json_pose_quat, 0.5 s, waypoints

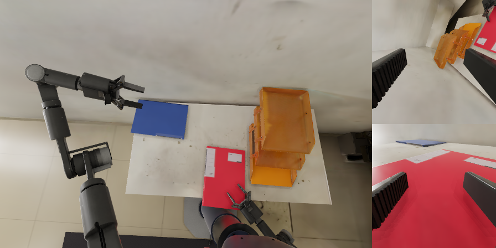R 217 -43 29, 77 60 -21, 61 -79 0, 73. L 526 391 554, -11 -96 -25, -33 27 -90, 74. Camera 265 226 1119, 29 2 -96, 4 -100 0
{"right": {"position": [0.217, -0.043, 0.029], "rotation": [0.204, -0.736, -0.249, -0.595], "gripper": 0.073}, "left": {"position": [0.526, 0.391, 0.554], "rotation": [0.144, 0.100, -0.785, 0.594], "gripper": 0.074}}

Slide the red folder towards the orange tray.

{"right": {"position": [0.216, -0.044, 0.023], "rotation": [0.204, -0.735, -0.251, -0.596], "gripper": 0.075}, "left": {"rotation": [0.141, 0.101, -0.785, 0.594], "gripper": 0.075}}
